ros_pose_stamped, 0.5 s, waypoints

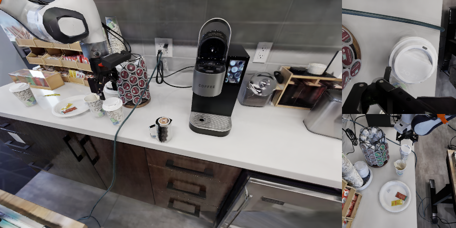R 511 -157 169, 0 0 -100, -100 1 0, 85. Camera 68 -581 473, 76 24 -60, 29 -96 -1
pose: {position: {x: 0.5109, y: -0.1570, z: 0.1689}, orientation: {x: 0.705, y: -0.709, z: 0.003, w: 0.001}}
gripper: {position: 0.0847}

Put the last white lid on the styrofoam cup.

pose: {position: {x: 0.4742, y: -0.1559, z: 0.2249}, orientation: {x: 0.705, y: -0.709, z: -0.002, w: 0.001}}
gripper: {position: 0.0841}
